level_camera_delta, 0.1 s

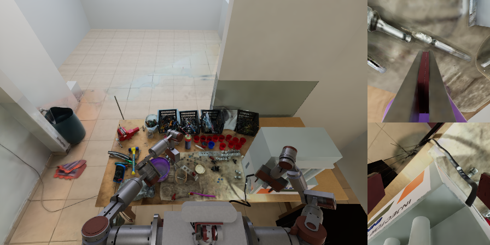R 504 1072 390, -1 100 1, -74 -2 68, 84. L -73 1280 639, 5 95 -30, 61 -26 -75, 0. Camera 1323, 1 77 64, 100 -1 0

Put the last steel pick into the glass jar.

R500500500 L498502501500496502513
